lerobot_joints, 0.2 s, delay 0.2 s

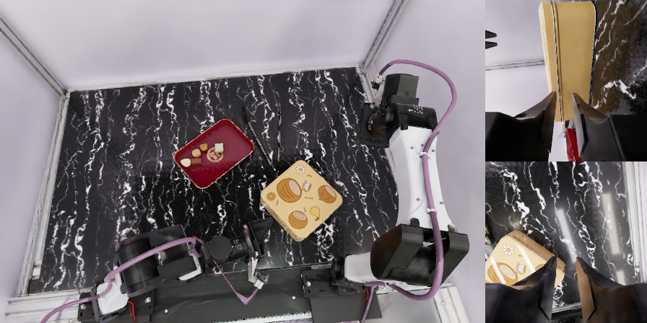R joints -15 88 84 -57 0 0, 335 -394 209, 47 -13 -88, -26 -97 0, 27. L joints -72 125 33 80 3 86, 169 -126 49, 24 -95 -21, -12 18 -98, 20. Camera -19 -45 915, 41 -3 -91, -9 -100 -1
{"right_j1.pos": -15.2, "right_j2.pos": 88.5, "right_j3.pos": 83.9, "right_j4.pos": -57.1, "right_j5.pos": 0.2, "right_j6.pos": 0.2, "right_grip.pos": 31, "left_j1.pos": -72.2, "left_j2.pos": 125.3, "left_j3.pos": 32.8, "left_j4.pos": 80.2, "left_j5.pos": 3.3, "left_j6.pos": 86.4, "left_grip.pos": 23}

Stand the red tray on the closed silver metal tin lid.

{"right_j1.pos": -15.2, "right_j2.pos": 88.5, "right_j3.pos": 83.9, "right_j4.pos": -57.1, "right_j5.pos": 0.2, "right_j6.pos": 0.2, "right_grip.pos": 31, "left_j1.pos": -73.5, "left_j2.pos": 122.6, "left_j3.pos": 31.5, "left_j4.pos": 84.0, "left_j5.pos": 1.3, "left_j6.pos": 86.8, "left_grip.pos": 23}
